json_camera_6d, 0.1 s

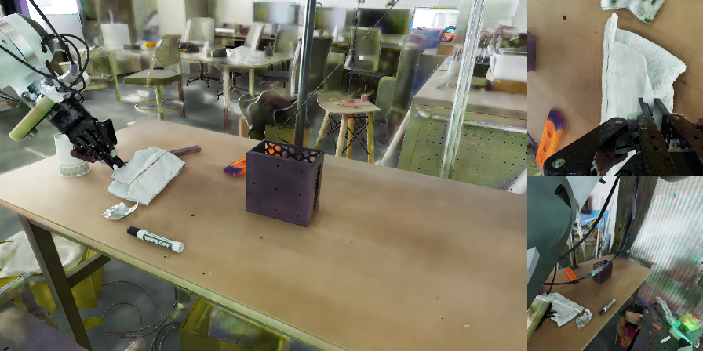R -336 -27 758, 62 74 26, -77 52 37, 9. Camera 388, 2 -89 -45
{"arm": {"position": [-0.336, -0.027, 0.758], "rotation": [-0.136, 0.428, -0.893, -0.771, 0.521, 0.367], "gripper": 0.009}}

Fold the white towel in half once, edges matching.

{"arm": {"position": [-0.335, -0.035, 0.758], "rotation": [-0.146, 0.449, -0.881, -0.742, 0.539, 0.398], "gripper": 0.000}}
